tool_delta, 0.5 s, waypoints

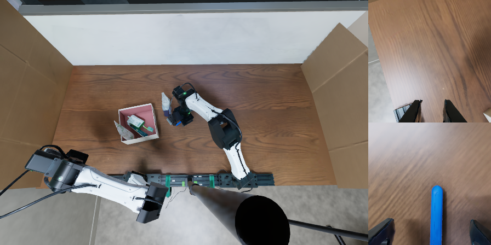R -20 874 304, -23 95 -20, -61 2 79, 57. L -440 641 49, -53 83 19, 32 0 95, 19. Camera 907, 0 95 32, 100 0 0

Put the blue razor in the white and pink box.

R496502519498500501499 L500500500500500500501
